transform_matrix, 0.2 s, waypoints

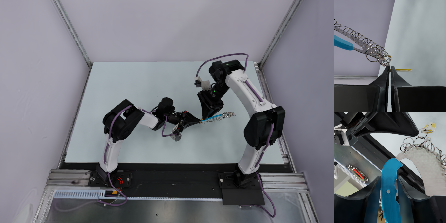R 245 -141 199, -21 43 -88, 44 -76 -48, 27. L 267 -115 98, -33 -94 -12, -25 21 -95, 1. Camera -171 14 939, 51 2 -86, 2 -100 -2
right matrix: 0.875 0.437 -0.210 0.245 0.484 -0.762 0.431 -0.141 0.028 -0.478 -0.878 0.199; gripper: 0.027
left matrix: -0.911 -0.247 -0.329 0.267 0.282 0.206 -0.937 -0.115 0.300 -0.947 -0.118 0.098; gripper: 0.001

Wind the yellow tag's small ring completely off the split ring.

right matrix: 0.878 0.446 -0.175 0.253 0.477 -0.781 0.403 -0.148 0.043 -0.438 -0.898 0.196; gripper: 0.000
left matrix: -0.901 -0.252 -0.352 0.260 0.303 0.212 -0.929 -0.114 0.309 -0.944 -0.115 0.098; gripper: 0.000
